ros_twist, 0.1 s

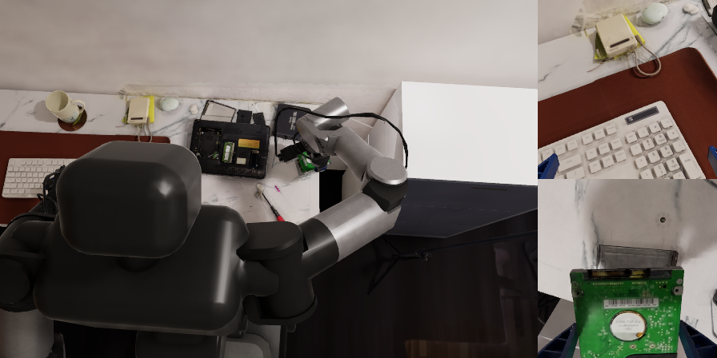R 374 -318 75, 0 0 -100, 92 39 0, 69. L 243 325 168, 79 -20 -58, -28 -96 -5, 102. Camera -47 -203 1247, 28 2 -96, 6 -100 0

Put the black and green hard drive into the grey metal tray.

right_twist: {linear: {x: 0.004, y: -0.013, z: -0.009}, angular: {x: 0.05, y: 0.03, z: -0.20}}
right_gripper: {position: 0.057}
left_twist: {linear: {x: 0.000, y: 0.000, z: 0.000}, angular: {x: 0.00, y: 0.00, z: 0.00}}
left_gripper: {position: 0.102}
